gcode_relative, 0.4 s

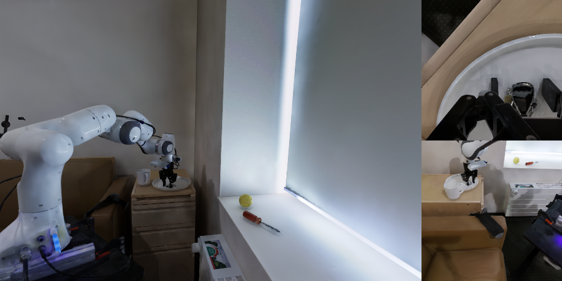R 742 234 58, -2 1 -100, -8 100 1, 56. Camera -214 -837 553, 79 60 -13, 61 -80 2

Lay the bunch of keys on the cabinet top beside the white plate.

G91 G1 X-2.0 Y0.2 Z3.7 A-0.2 B0.2 C-0.3 S56.2
